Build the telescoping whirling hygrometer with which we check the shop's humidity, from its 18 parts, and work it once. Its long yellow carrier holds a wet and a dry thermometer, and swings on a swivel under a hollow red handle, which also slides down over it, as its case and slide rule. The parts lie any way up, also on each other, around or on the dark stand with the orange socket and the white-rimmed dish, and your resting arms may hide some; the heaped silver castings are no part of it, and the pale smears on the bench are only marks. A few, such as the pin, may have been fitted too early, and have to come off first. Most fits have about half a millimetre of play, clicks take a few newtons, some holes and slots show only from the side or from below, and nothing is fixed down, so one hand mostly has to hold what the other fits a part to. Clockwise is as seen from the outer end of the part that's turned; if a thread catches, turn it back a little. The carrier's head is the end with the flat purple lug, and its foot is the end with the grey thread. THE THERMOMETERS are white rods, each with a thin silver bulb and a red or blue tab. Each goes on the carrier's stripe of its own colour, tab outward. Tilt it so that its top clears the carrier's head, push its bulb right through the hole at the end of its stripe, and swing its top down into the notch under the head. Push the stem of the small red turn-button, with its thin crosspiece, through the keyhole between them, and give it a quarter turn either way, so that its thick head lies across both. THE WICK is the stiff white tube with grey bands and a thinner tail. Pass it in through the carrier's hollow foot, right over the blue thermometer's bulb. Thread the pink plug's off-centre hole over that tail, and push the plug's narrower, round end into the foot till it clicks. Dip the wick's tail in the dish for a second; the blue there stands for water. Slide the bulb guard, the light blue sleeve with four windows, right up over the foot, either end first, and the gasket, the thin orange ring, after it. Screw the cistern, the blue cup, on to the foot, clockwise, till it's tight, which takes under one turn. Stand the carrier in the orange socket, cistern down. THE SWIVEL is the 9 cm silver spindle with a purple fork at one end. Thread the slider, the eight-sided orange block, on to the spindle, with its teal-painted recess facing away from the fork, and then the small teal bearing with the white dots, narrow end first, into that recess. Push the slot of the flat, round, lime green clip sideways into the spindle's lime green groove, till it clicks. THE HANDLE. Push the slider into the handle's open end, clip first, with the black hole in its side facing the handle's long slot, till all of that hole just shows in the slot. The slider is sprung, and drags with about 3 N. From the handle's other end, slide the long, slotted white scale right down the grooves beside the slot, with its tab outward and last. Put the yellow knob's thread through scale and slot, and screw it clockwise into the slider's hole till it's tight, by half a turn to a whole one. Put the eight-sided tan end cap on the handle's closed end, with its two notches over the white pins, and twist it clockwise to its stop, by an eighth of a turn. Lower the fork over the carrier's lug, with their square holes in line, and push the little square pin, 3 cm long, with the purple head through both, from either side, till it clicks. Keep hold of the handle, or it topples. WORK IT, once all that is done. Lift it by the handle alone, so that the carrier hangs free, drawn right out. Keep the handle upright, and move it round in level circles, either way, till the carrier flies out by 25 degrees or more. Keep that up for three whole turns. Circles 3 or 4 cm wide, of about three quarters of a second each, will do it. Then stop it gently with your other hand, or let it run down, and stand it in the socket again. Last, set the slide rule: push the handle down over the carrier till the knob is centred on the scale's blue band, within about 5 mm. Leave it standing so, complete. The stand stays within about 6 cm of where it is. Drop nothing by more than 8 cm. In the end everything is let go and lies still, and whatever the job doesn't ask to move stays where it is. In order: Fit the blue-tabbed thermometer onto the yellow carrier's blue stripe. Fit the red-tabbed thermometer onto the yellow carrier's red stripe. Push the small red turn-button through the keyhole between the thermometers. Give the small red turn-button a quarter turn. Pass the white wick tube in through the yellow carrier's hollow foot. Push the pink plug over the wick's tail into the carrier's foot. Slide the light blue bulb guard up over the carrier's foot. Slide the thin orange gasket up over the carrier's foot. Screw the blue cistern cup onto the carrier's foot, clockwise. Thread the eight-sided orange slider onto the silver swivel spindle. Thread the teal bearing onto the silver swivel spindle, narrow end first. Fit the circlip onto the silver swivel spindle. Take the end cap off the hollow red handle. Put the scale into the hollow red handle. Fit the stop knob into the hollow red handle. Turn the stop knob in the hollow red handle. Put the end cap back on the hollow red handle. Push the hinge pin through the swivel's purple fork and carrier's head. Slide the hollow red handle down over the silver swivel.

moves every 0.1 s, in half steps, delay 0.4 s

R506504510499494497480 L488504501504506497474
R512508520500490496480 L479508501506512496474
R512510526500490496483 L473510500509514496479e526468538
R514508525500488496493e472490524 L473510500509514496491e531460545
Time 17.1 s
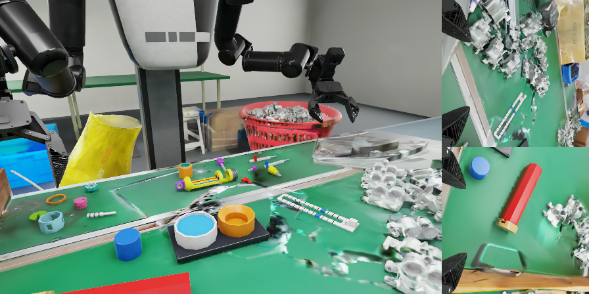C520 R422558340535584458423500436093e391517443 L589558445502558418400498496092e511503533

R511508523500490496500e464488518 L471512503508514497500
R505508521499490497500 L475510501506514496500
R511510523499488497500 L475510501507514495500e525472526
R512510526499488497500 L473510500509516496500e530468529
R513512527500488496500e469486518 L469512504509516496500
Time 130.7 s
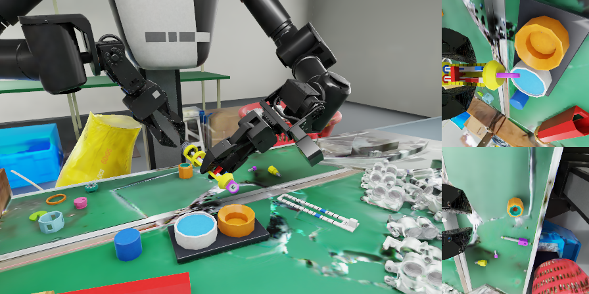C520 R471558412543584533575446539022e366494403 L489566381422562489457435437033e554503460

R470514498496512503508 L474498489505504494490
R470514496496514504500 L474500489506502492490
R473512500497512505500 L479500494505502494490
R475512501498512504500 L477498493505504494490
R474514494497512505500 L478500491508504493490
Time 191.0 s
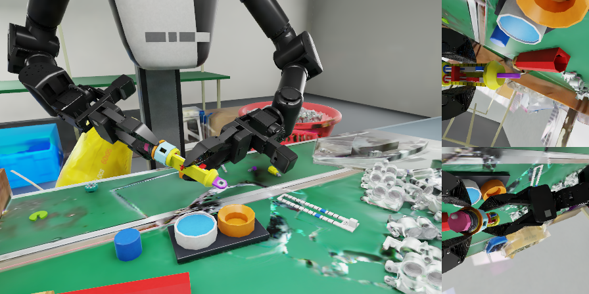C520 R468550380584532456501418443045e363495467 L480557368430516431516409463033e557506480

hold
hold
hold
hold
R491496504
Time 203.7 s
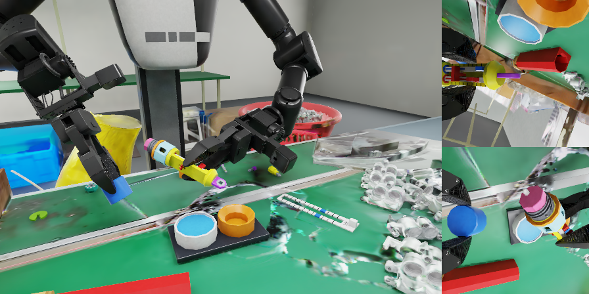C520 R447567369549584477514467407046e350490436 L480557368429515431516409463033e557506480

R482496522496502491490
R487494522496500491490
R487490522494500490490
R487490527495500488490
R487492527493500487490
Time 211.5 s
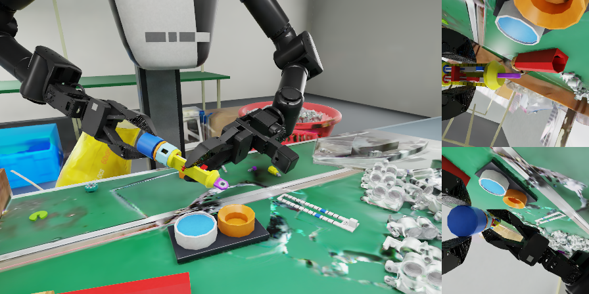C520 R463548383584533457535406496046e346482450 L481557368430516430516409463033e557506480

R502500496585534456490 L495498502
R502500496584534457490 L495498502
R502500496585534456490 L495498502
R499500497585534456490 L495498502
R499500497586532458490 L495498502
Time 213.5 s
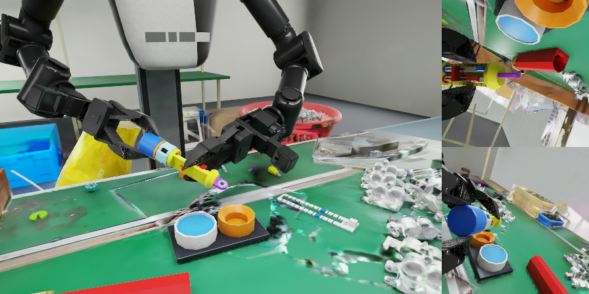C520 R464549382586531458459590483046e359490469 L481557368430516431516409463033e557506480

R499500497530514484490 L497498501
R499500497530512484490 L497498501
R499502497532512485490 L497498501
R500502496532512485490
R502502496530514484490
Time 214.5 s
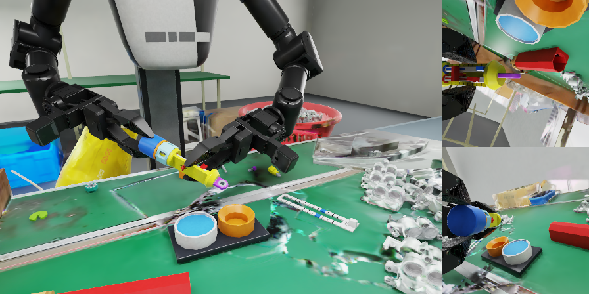C520 R464549382585531457490589544046e363493472 L481557368430516430516409463033e557506480

hold
hold
hold
R501500498500502500514
R501500498500502500509
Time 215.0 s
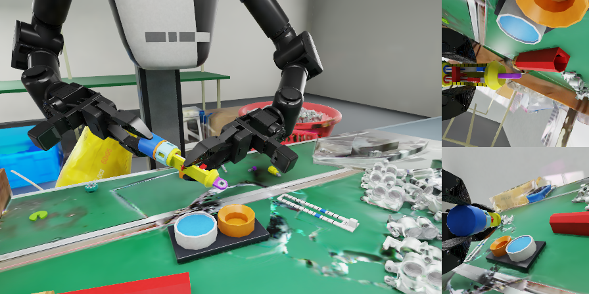C520 R464549382585531458493587549046e364493472 L481557368430516431516409463033e557506480

R500500500501500498507
L513506493
L514506494
L511504496
L508504497
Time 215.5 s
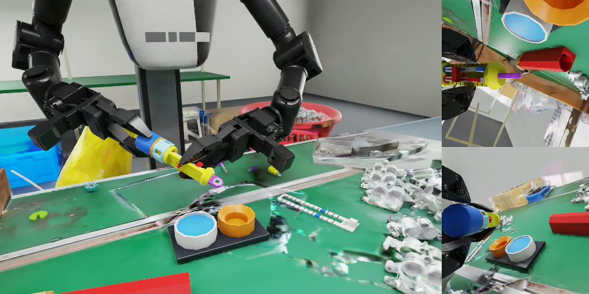C520 R464549382585531457494587549054e364493472 L479556369428515432517409463033e556507480

R500500500500500500507 L504502497
R500500500500500500507
R494498504500500500505
R486496506
R479494510
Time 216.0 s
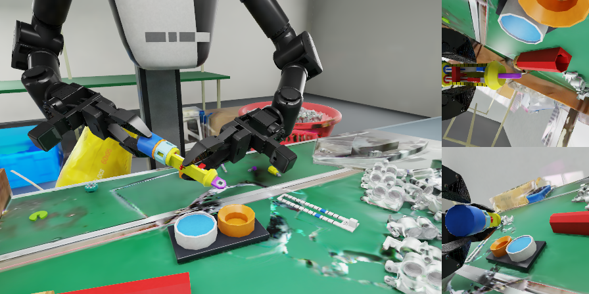C520 R464549382585531457494587549055e364493472 L480557368429516431516409463033e557506480

R476492512497498501500e474474498
R474490516497496501500e472472497
R474492516497496501500
R483496512
R482498513491490500500 L507496499495500488490
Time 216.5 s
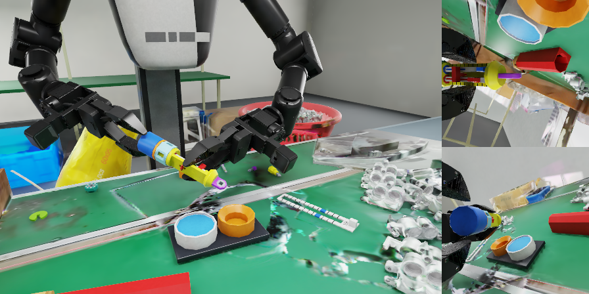C520 R460547384585530457494587548060e362491473 L480557368430516431516409463033e557506480

R479496519484482501500 L512494499491498478490
R473502513485482504500 L515492501491498478490
R478500518482480500500 L513492505490498475490
R477500520478476500500 L520492501489496468490
R484504510486484502500 L510492503493498479490
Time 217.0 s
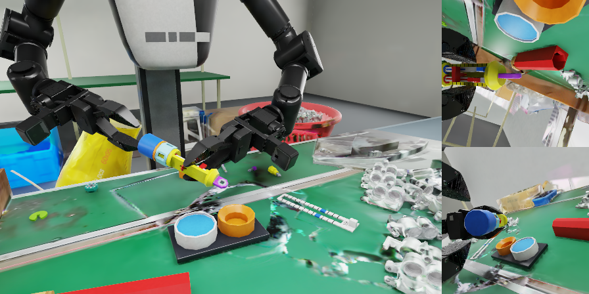C520 R455545387589527462490591541060e356486470 L482556367432519430509406466033e558506481

R487504509484484501500 L510490503492500480490
R487502521478476500500 L520492501488498470490
R484506519475474501500 L524488501487496464490
R487506518475472501500 L520486501487496464490
R490506520475472501500 L519488503488498467490
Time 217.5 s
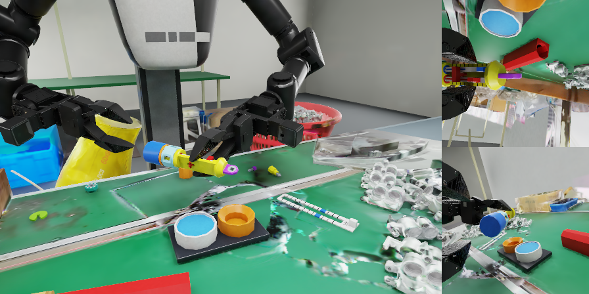C520 R451545392594521474485596524060e351484462 L486555367438528426488404474033e561503486

R493506519474472498500 L519488503488498467490
R496508521476472499500 L521488502487496464490
R497510519475474501500 L520488501487496464490
R501510521474474498500 L517490502488498467490
R504512524476472499500 L520490501488498467490
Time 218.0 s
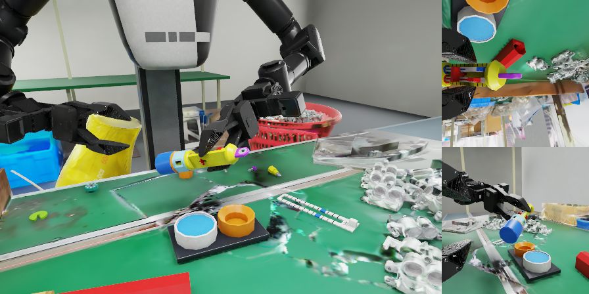C520 R448546397598516494483598496060e348484453 L493551366452537420457411484033e564501489

R506514523476472499500 L520490501487496464490
R507514521474472498500e505510473 L519488498487496464490
R509516522476472499500 L515490501488498467490
R511514519476474499500 L516490499486498466490
R512516520473472500500 L516492499487496464490
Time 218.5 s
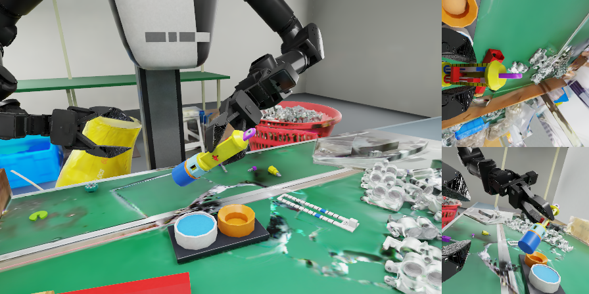C520 R448549402597517515488594469060e347485445 L499548365469540414430429492033e565500490

R514516521473472500500 L514492498488496465490
R516514522476472499500 L506490496488498467490
R516516522477472497500 L505492498486498466490
R512508513486484497500 L502500501492498480490
R510510512487484500500 L502504501495498479490
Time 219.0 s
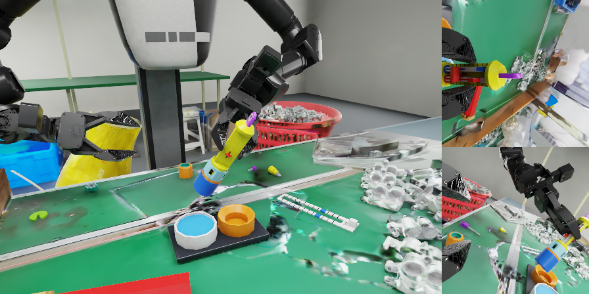C520 R451553407591523534499584445060e348487437 L504546365485537409411454496033e564501490

R512516517479478501500 L507500499490496470490
R513508513485484499500 L500500500492498480490
R512510515485484499500 L499504502493500479490
R514516516480478499500 L503502499490498470490
R513508513486482497500 L500502500493498479490
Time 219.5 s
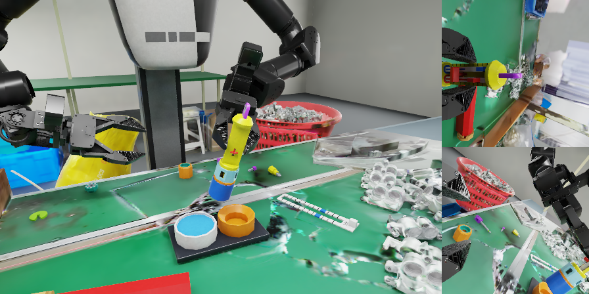C520 R453557411583530547512573432060e349489432 L506544364496531405402478497033e563502489

R511506510489486499500 L497514501496500489490
R508510511487486500500 L500526500496498491490
R512508511485484499500 L500532500496498489490
R510508512489486499500 L496530503499500493490
R513510513485482499500e514514494 L499516502
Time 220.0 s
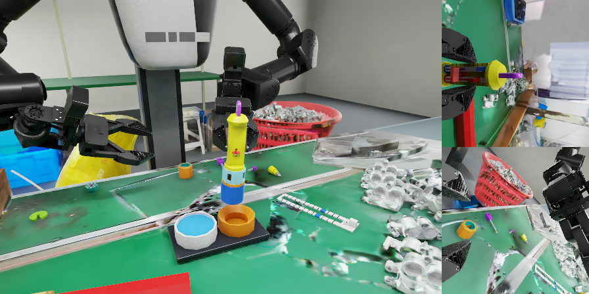C520 R456560414576536554523563426060e352491428 L506545364502525403400495497033e560504487

R516516517480478499500 L499506502
R518508513486484497500 L496500503
R516510513486484497500 L496500503
R519514516480478499500 L496500503
R517508515485482499500
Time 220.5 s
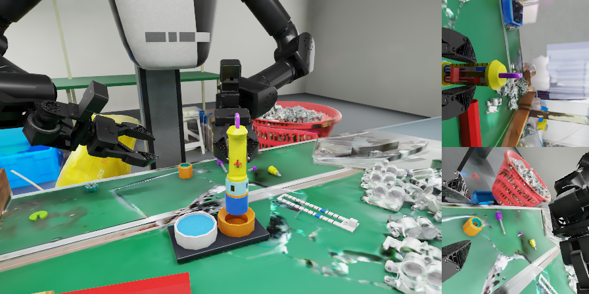C520 R459563417567545559535552422060e354493425 L507550364504524403400500496033e558506487

R517508515486482497500
R516514517480478499500
R517508515486484497500
R517508515486482497500
R516514517480478499500
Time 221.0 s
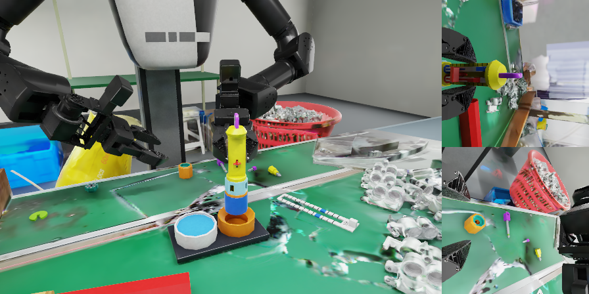C520 R462567420558553562548540422060e357496421 L506550364503524403400500496033e558506487

R517506515486482497500
R514506516486484497500
R513512513483482498500
R516508517485482499500
R514508516485484499500
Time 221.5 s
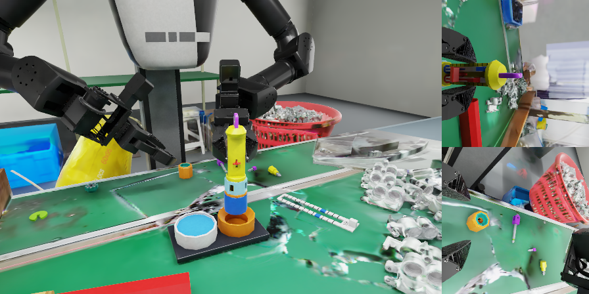C520 R465570424548562562561527426060e361498418 L506550364503524403400500496033e558506487

R512506515487484498500
R511506514489486499500
R512506511489488499500
R508502511494492499500
R507502508494492499500
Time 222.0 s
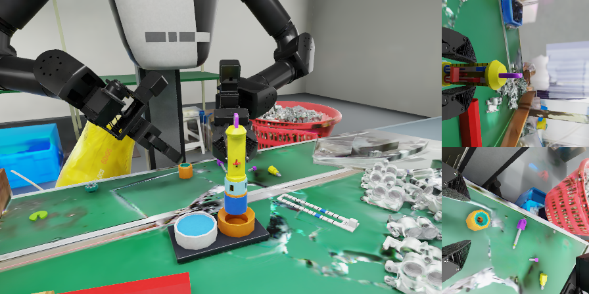C520 R467573426538571559572517433060e364500416 L506550364503524403400500496033e558506487

R505504507492490498500
R508504511492490498500
R508504511492492498500
R508502511494492499500
R507502508494492499500
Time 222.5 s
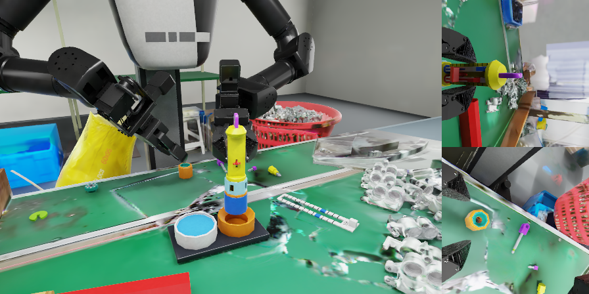C520 R469575428534576556578511438060e367501415 L506550364503524403400500496033e558506487

R506500505496494500500
R505500507496494500500
R507502508494492499500
R506504510492490498500
R506504510492490498500
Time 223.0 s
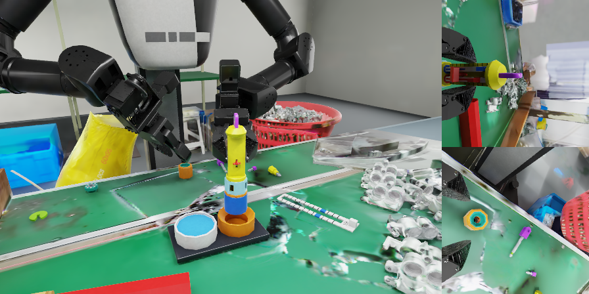C520 R470576429530579553582507443060e369502414 L506550364503524403400500496033e558506487

R506502510494492499500
R508502511494492499500
R507502508494494499500
R504500506
R503498504
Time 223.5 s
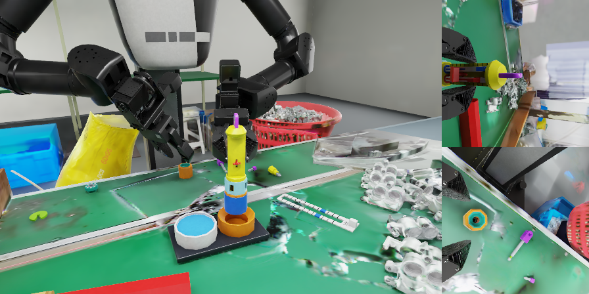C520 R471577431526583550586503449060e370503413 L506550364503524403400500496033e558506487

hold
hold
L501512498
L503522499
L502530501
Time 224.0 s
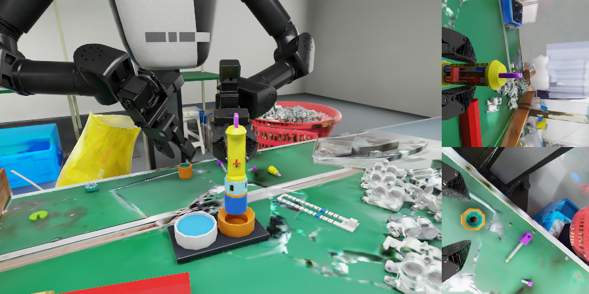C520 R471577432525584548587502451060e371504413 L506550364503524403400500496033e558506487

L500528500
L498518499
L498514499
L500514500
L500516500
L500514500
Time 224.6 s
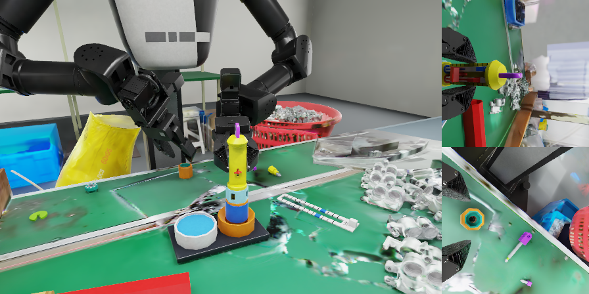C520 R471577432526584548587502451060e371504413 L507555364504523403400500496033e556507486

L501516503
L501514503
L499514502
L499516502
L500510500
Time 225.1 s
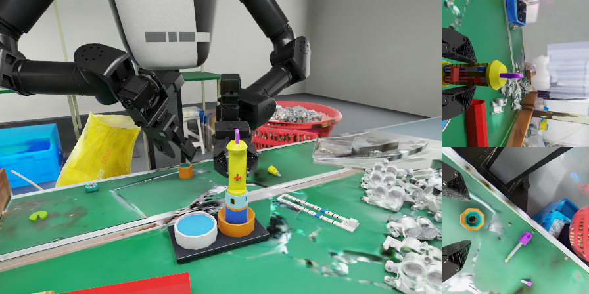C520 R471577432526584548587502451060e371504413 L507557364504523403400500496033e555508486

L500506500
hold
hold
hold
L500502500500500500514
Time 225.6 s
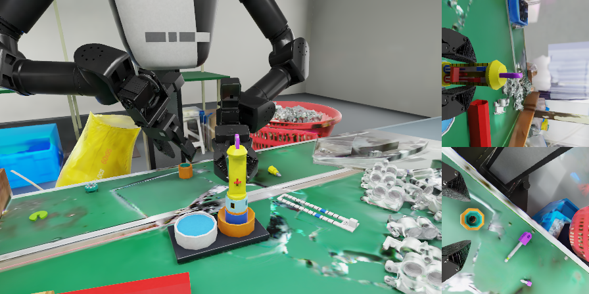C520 R471577432526584548587502451060e371504413 L507560364504523403400500496033e554509486

L500502500500500500509
L499502502500500500507
L501502503
hold
hold
hold
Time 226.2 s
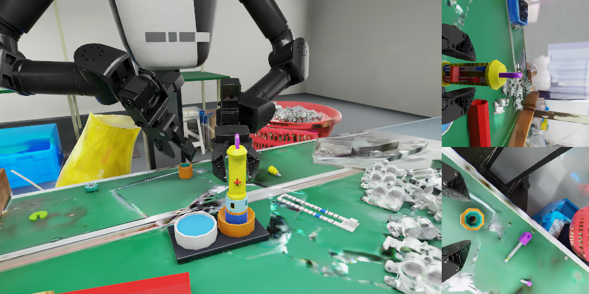C520 R471577432526584548587502451060e371504413 L506560364504523403400500496041e554509486

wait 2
L501498512
L500496522
L497492546
L495488563
L494498573505500503500
L493506572507500504500
L494512571507500504500
L494516573508498506500
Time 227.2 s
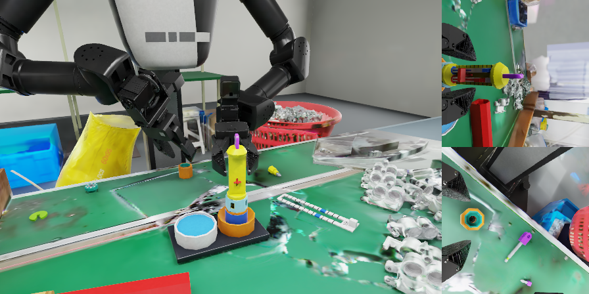C520 R471577432526584548587502451060e371504413 L507558370504523403400500496041e555507490

L495518572508498506500
L495518572506500505500
L497520572506498505500
L497524572508498506500
L495522572508498506495
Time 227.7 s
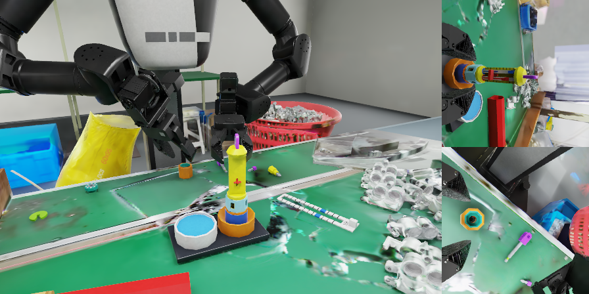C520 R471577432526584548587502451060e371504413 L505560388504528404400497495041e559503499

L498522571506498505495
L498526571506498505500
L500530572507498504500
L498528571507498504500
L498528571507498504500
